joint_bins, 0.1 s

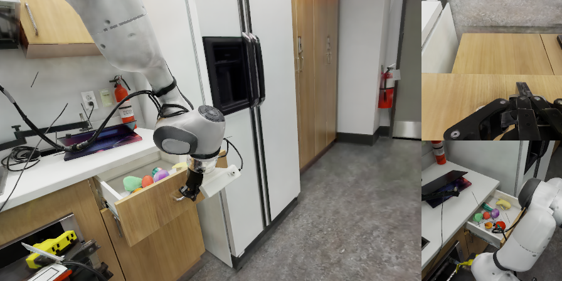R joints -16 36 19 -125 44 154 -132, 526 101 75, 2 49 -87, -100 -1 -2, 0. Camera 185 -437 458, 62 73 -29, 72 -68 -15

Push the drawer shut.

134 130 131 130 129 132 134 0
